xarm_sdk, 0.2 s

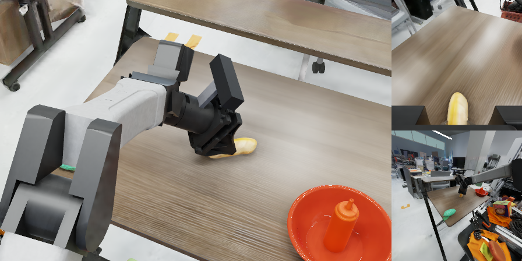R 620 22 20, 54 -61 -58, -78 -62 -7, 24. Camera 98 -190 698, 58 31 -75, 47 -88 0
arm.set_servo_cartesian([619.5, 22.4, 20.1, -172.9, -54.3, -57.3])
arm.set_gripper_position(278)

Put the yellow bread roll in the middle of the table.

arm.set_servo_cartesian([619.9, 23.0, 22.2, -172.9, -54.4, -57.3])
arm.set_gripper_position(666)
